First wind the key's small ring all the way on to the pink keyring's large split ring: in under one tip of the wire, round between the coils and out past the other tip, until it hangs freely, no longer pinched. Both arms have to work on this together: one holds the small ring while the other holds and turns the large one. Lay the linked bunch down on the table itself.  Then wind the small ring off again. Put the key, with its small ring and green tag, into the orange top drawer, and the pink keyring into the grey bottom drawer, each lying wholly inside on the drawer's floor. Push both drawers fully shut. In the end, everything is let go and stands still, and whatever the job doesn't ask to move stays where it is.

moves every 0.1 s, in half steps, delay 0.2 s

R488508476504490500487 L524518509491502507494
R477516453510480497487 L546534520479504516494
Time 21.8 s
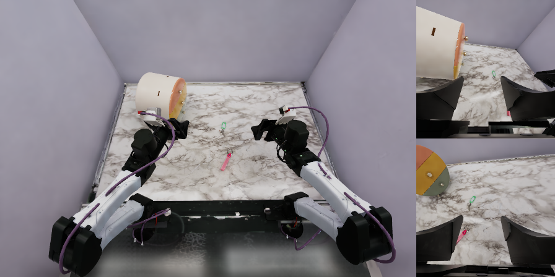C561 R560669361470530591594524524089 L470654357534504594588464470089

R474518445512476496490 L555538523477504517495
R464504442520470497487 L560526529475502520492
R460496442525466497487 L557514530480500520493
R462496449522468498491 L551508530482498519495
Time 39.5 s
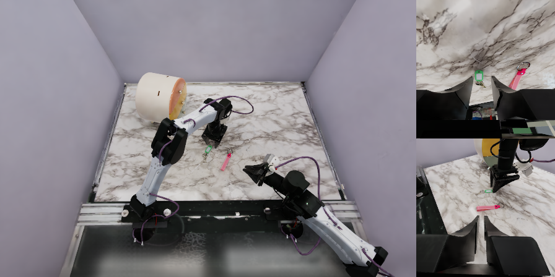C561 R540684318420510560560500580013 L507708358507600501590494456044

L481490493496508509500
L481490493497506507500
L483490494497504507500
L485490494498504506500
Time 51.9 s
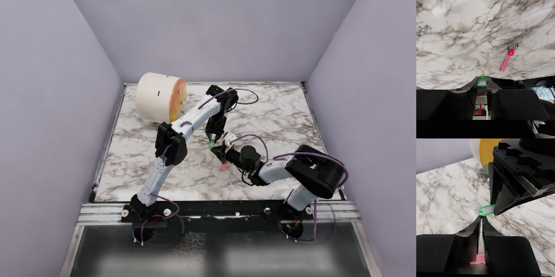C561 R505689344420512559560500580006 L508687353499600499595501470020

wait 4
R500498500500500500494
R500498500500500500494
R500498500500500500495
hold
hold
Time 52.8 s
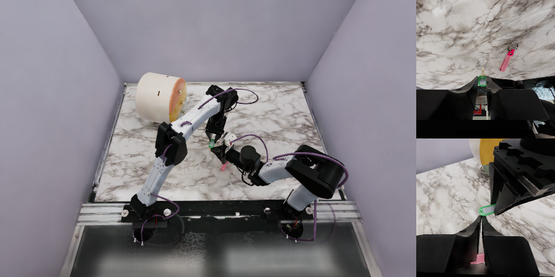C561 R505689344420512559560500580005 L508687353499600499595501470020

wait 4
R500498500500500500514
R500498500500500500505
hold
R500500500500500500495
hold
hold
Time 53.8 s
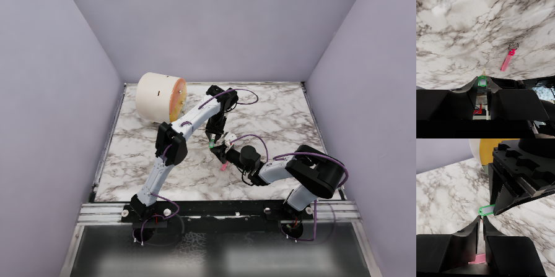C561 R505689344420512559560500580009 L507688353498600498595501470020

hold
R506498496
R509498493
R515498489
R518498486
R518502486
R517506483
R518512481
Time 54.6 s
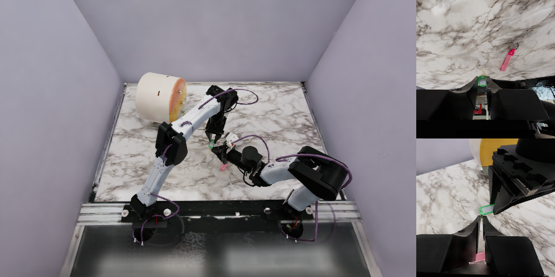C561 R506687343420510560560500580008 L507688353499600498595501470020

R520516482495498496500
R516516485495498496500
R511518489496498494500
R507520492496500494500
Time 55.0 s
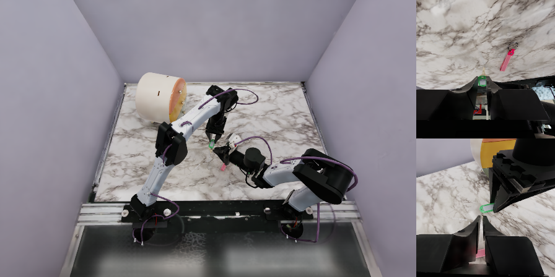C561 R508686341420509560560500580008 L508688353499600498595501470020

R507522492496500494500
R507522492496500494500
R509522493496500494500
R508520495496500494500
R504514495
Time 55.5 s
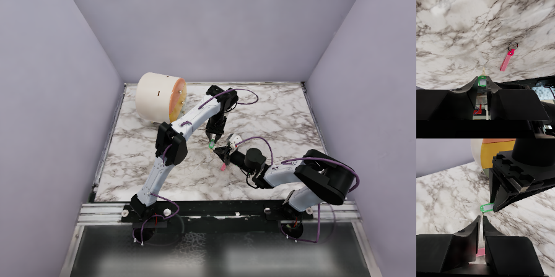C561 R509686341420509560560500580008 L508688353499600498595501470020

R501510498
R501508498
R503508499
R501508498
R501508498
R500506500
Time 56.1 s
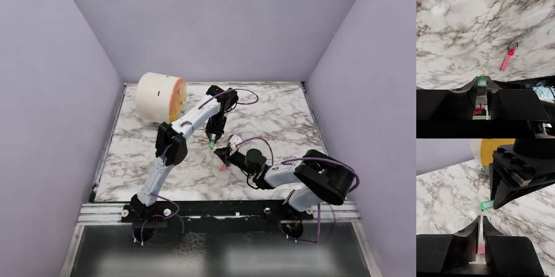C561 R509687340420510560560500580008 L508688353499600498595501470020

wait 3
R497502503
R492500505
R488502508
R485502511
R482500514
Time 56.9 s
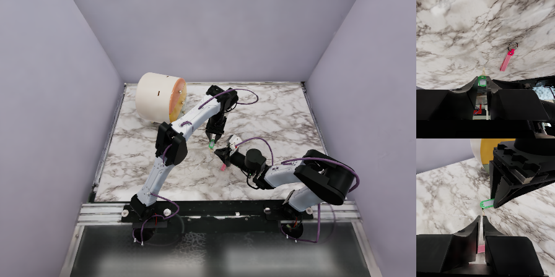C561 R509688340420511559560500580008 L508688353499600498595501470020

R481492516
R478486517
R480486518
R480488518
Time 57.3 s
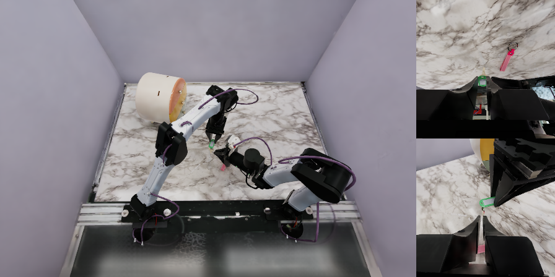C561 R509690341421513559560500580008 L508688353499600498595501470020

R482488519
R482486519
R482488519
R484490515
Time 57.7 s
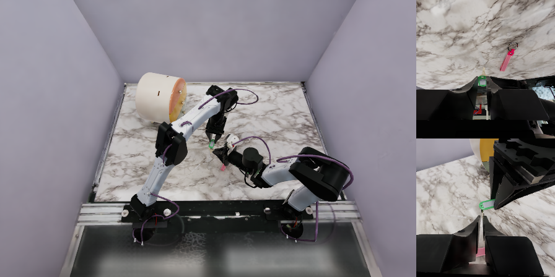C561 R508690342421513559560500580008 L508688353499600498595501470020

R484490513
R486488510
R486486510
R487484512
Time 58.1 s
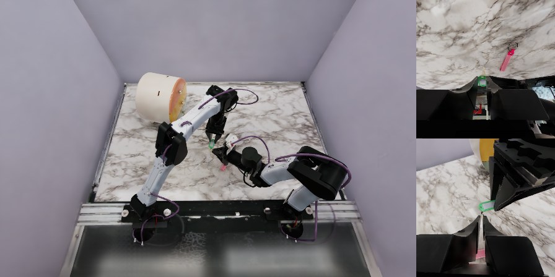C561 R507690342421514559560500580008 L508688353499600498595501470020

R487486512
R489488511
R494494504
R499496502
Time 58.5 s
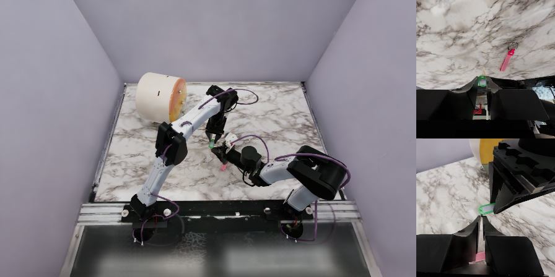C561 R506689343420512559560500580008 L508688353499600498595501470020

R499494502
R499496502
R499496502
R498496499
R498496499
R498496499
R499496502
R499496502
R499496502
R503502499
R505508498
R505514498
R506518496
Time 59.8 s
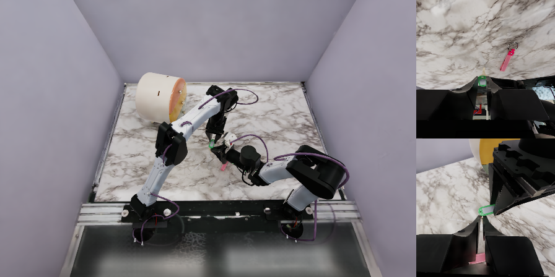C561 R505689344420512559560500580008 L508688353499600498595501470020

R510516497
R513514499
R515512501
R516512504
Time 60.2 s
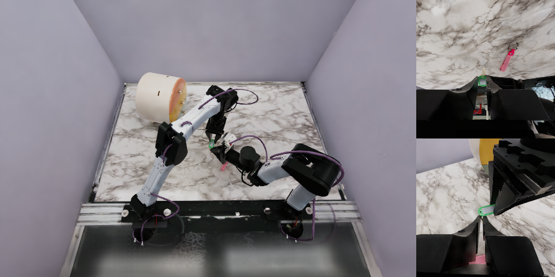C561 R505690344420511560560500580008 L508688353499600498595501470020

R514512508
R514512509
R510512508
R505510508 L497500497
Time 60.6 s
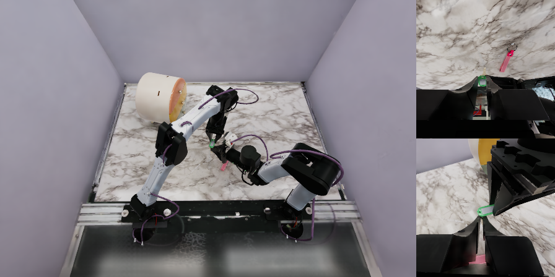C561 R506690345420511559559500580008 L508688354500600499595500470020

R504510506 L496498494
R503510503 L496498494
R501510496499502497505 L498498493
R499508491499502497505 L498498493
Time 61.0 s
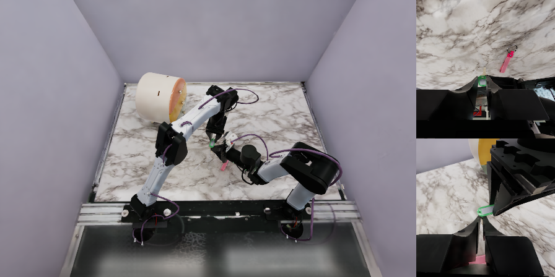C561 R506690345420510559559500581008 L508688354499600500595501470020

R497508486499502497507 L498498495
R496508483
R499508485
R502504490 L505498504
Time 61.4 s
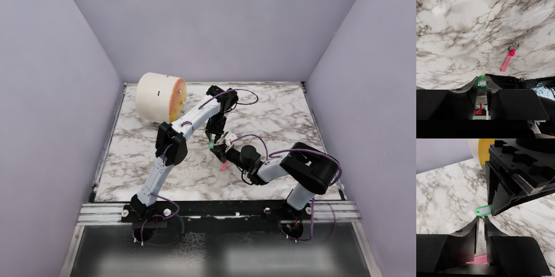C561 R505690345420510559559500581014 L507688353498600498595501470020

R505500493 L505498504
R505496493 L505498504
R505492493 L503498503
R505490493 L502498505
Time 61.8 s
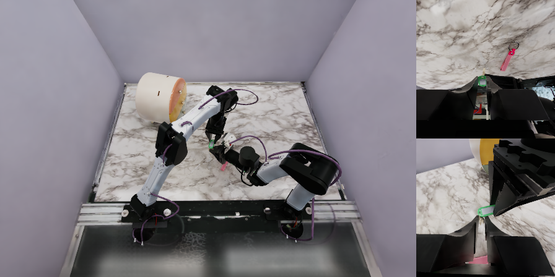C561 R504690344420511559560500580015 L507688353498600498595501470020

R505488493 L502498505
R504490495 L503498503
R504492495
R502492494
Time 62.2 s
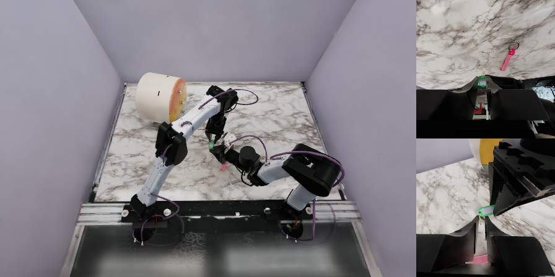C561 R505690344420511559560500580015 L507688353498600498595501470020

R501492496
R501492496
R501494496
R501496496
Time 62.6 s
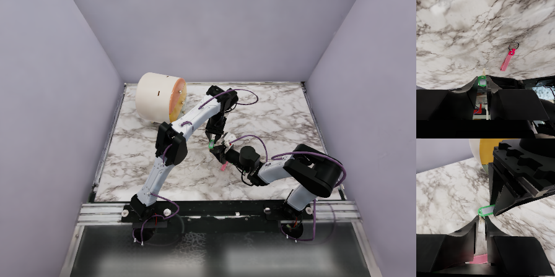C561 R505689344421512560560500580015 L507688353498600498595501470020

R499496497
hold
hold
hold
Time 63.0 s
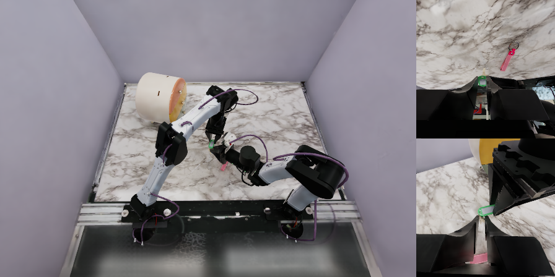C561 R505689344421512560560500580015 L507688353498600498595501470020

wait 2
R504498495
R510498491
R513498488
R519498484
R516502487
R516508485
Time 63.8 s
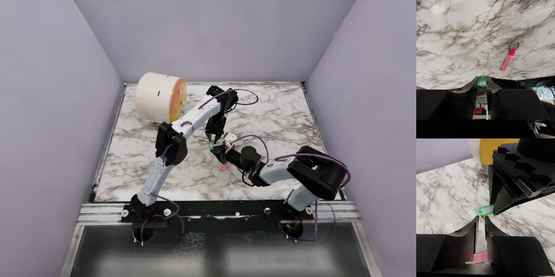C561 R506688343421512560560500580016 L507688353498600498596501470020

R516516485
R516522485495498496496
R511520487
R510518491
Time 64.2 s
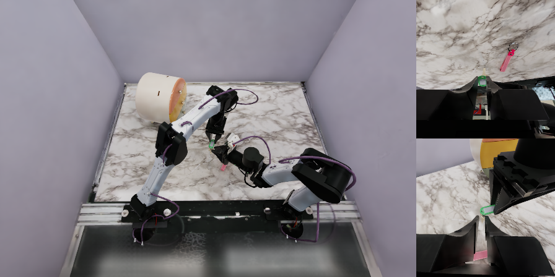C561 R507686342421510560560500580015 L508688353499600498596501471020

R509520493
R509524493495500496500
R509524493495500496500
R507520494
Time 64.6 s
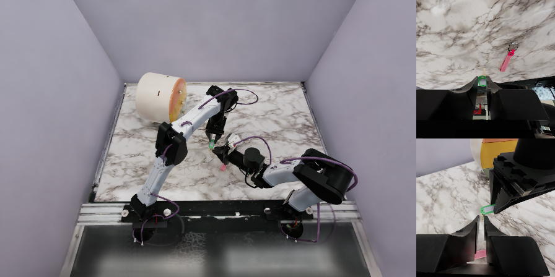C561 R507686341421509560560500580012 L508688353499600498596501471020

R503514497
R501508498
R501508498
R500508500
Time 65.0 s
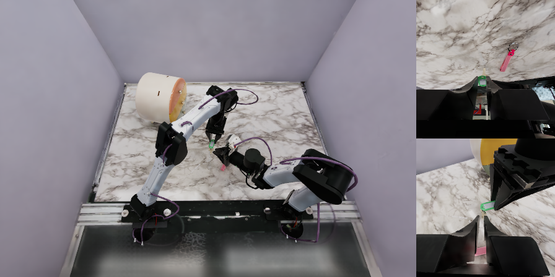C561 R508687341421511560560500580012 L508688353499600498596501471020

R500508500
R500506500
R500506500
hold
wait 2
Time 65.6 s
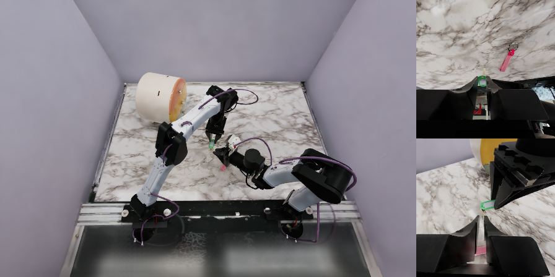C561 R508688341421511560560500580012 L508688353499600498596501471020

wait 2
R497500501
R492500503
R490500505
R486496508
R486490508
R486484508
R486480508
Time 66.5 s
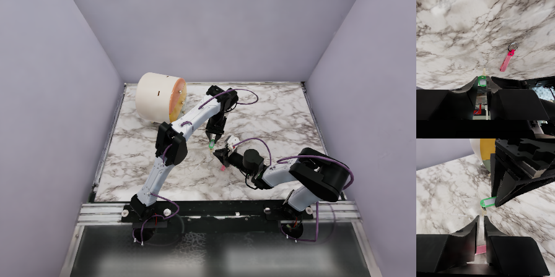C561 R509691340421514560560500580012 L508688353499600498596501471020

R486478508505500504500
R486478510505500504500
R488482508
R493490506
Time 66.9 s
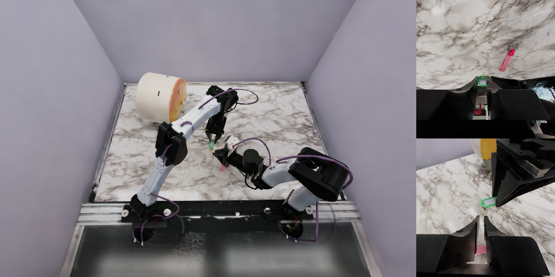C561 R508690340421513559560500580012 L508688353499600498596501471020

hold
hold
hold
R499502502
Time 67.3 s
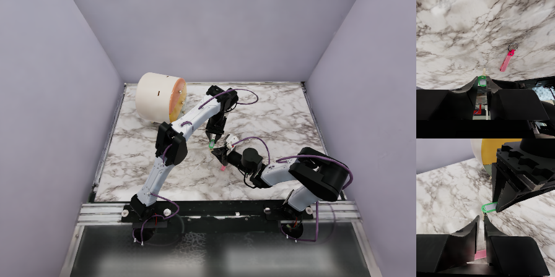C561 R506688341420511559560500580012 L508688353499600498596501471020

R498502506
R500500506
R499500508
R503498510
R505498510
R503498508
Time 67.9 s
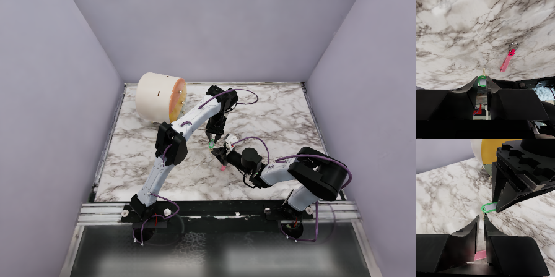C561 R506689341420512559560500580012 L507688353498600499595501470020

R503498510
R503498510
R503498510
R501498509
R500500511
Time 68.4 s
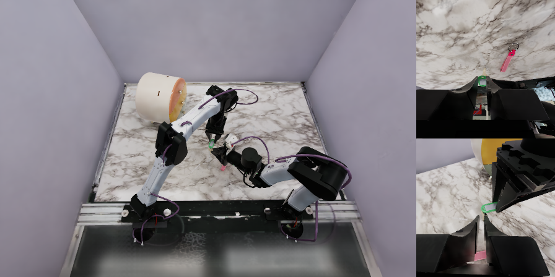C561 R506689342420512559559500580012 L507688353498600499595501470020

R498500510
R496500509
R498498506 L503500497
hold
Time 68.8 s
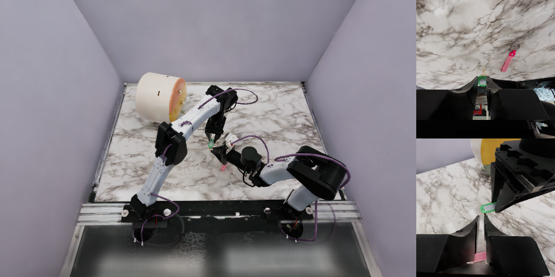C561 R506689343420511559559500580012 L507688353498600499595501470020

hold
hold
hold
hold
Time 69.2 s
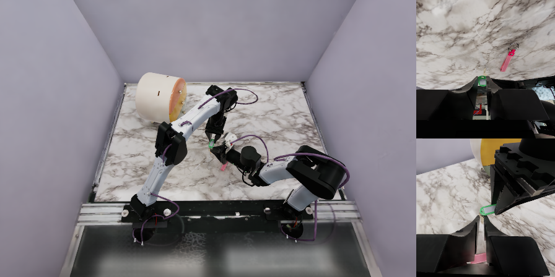C561 R505688343420512559559500580012 L507688353499600498595501470020

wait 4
R499500502
hold
hold
R499498502500500500494
R500500500500500500494
R500498500
hold
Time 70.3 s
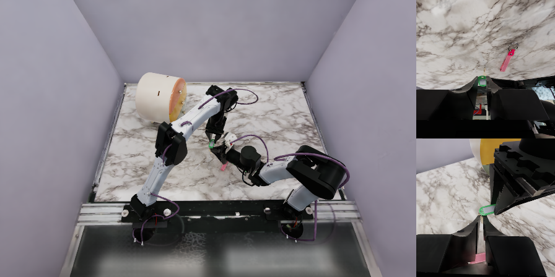C561 R505689343420512559560500580007 L508688353499600498595501470020

hold
hold
R500498500499500502496
hold
hold
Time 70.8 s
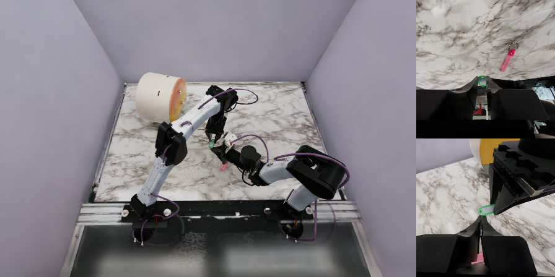C561 R506689344420512559560500580004 L507688353499600498596501470020

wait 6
R501498498 L502500501500508500490
R500498494 L503502499500516500490
R503498493 L504504500500516500490
R505500491 L504508500500514500490
R508502490 L500510500500502500490
R511502487 L497514501499492502490
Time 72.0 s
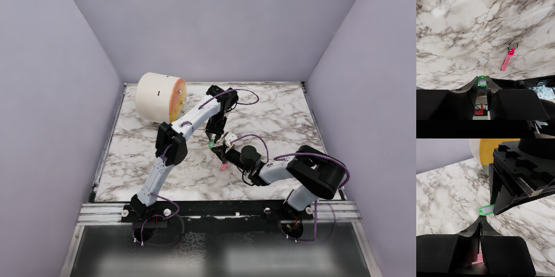C561 R506688344420512559560500580003 L508687353499600499595500468020

R515502484 L494516498497476501490
R517502483 L493518497497460501490
R518500481 L489518496497450501490
R517498483 L489518496497444501490
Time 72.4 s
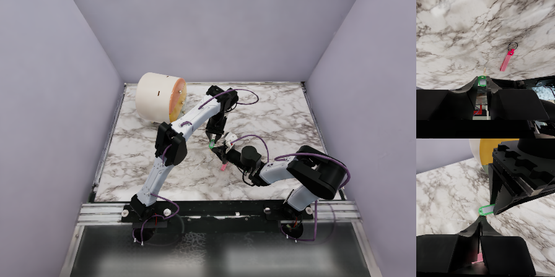C561 R506689343420512559560500580003 L508688353499600499596501472020

R519498484 L489518494497442501490
R519498484 L489518494497440501490
R521498484 L490520492496440500490
R521498484 L491522490494440500490
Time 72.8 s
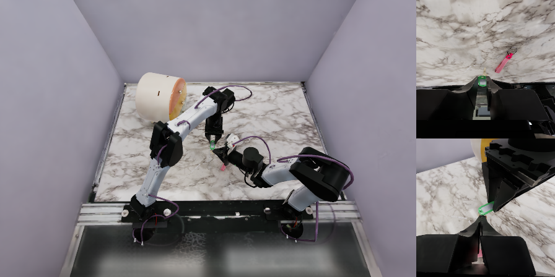C561 R508689341420512559559500581003 L507688351500600499600500496020

R521498484 L492522488491440496490
R521498484 L494524487488438493490
R520498486 L497526486483440489490
R520498486 L502526484480442484490
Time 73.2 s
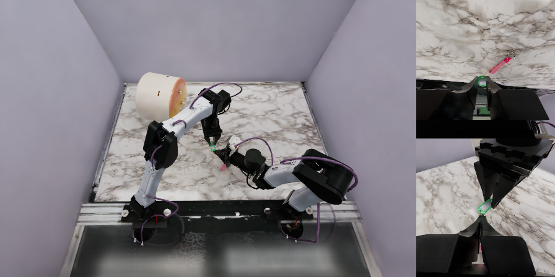C561 R509689340420512558559500581003 L505688350500600499597500523020

R520498486 L506528483477446481490
R520500486 L510530480474446479490
R520500486 L513530477469450475490
R520506486 L516530476466452472490
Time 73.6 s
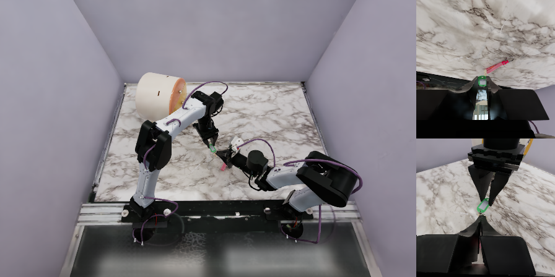C561 R511688338420512559559500581003 L503690348507600493588498548020

R519506488 L518528475462458471490
R519504488 L518526475460462470490
R519504490 L519526477461468468490
R515504489 L520524476461472468490
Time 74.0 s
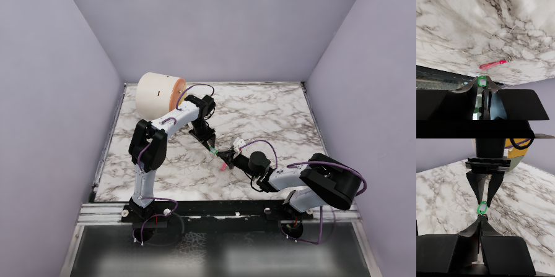C561 R513688337420511559559500580003 L504693345520597483574497567020

R512502490 L519520479466478472490
R512500490 L519518479468484471490
R512500490 L520520480467490468490
R511504489 L520522482467492468490
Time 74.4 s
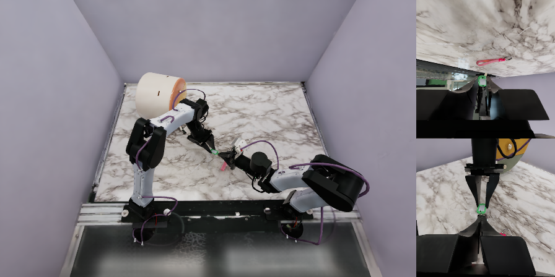C561 R514688337420512559560500580003 L504695344534590473564499577020

R509506488 L517522483473496475490
R507512488 L517524483477498481490
R507516488 L515526484480500486490
R507516488 L512526485483502489490
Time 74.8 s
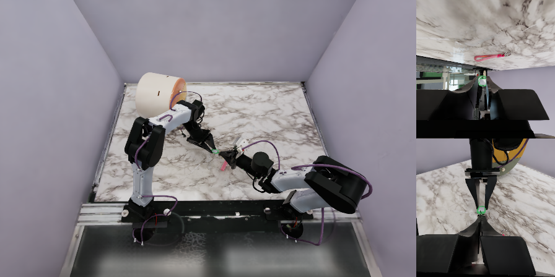C561 R515686337421510560560500580003 L505694343544584469560498580020

R507516488 L510526485483502489490
R504516489 L510526485485502490490
R503510493 L507522488486500492490
R500504496 L503516493491500496490
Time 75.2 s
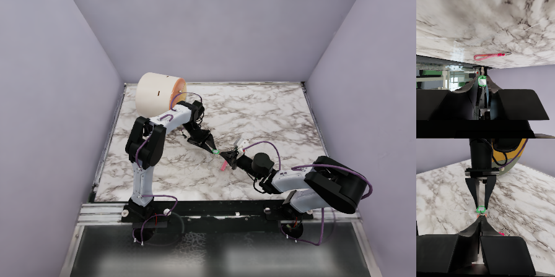C561 R516687337421510560561500579003 L506695343546582466560499580020

L501506498
L498502499
L496502499
L496502499
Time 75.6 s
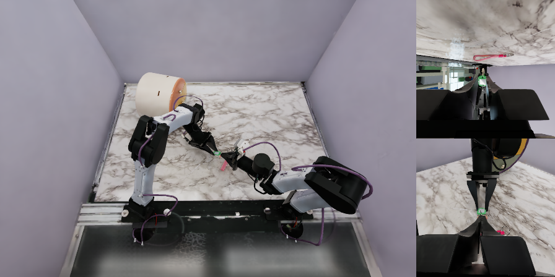C561 R516688336421511560561500579003 L508697342550578462560501580020

L496502499
L496502500
L496502500
L496502500
L496502499
L496502499
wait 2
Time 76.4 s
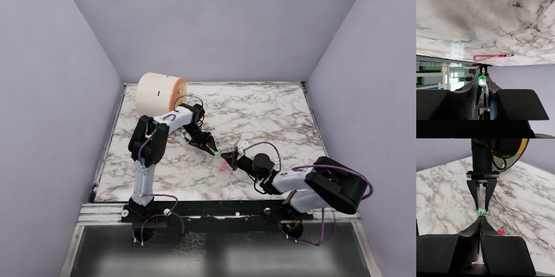C561 R516688336421512560561500579003 L507698342549578462560501580020

hold
R497496501
R497496501
R497496501
R497496501
R499496502
L500500504
R499496502 L502500505
R499496502 L504500506
R499496502 L505500508
L505500508
L505500508
R499496502 L505500510
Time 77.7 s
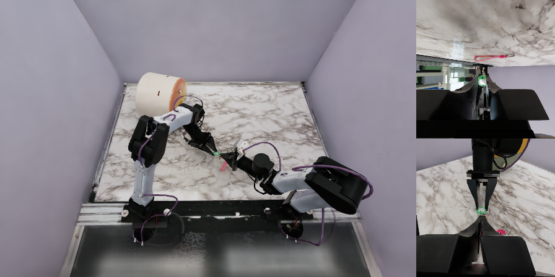C561 R516689336421512560560500580003 L507698341549579462560502580020

L505500510
L505500510
R499496502 L505500510
L505498508
L505498508
L503496508
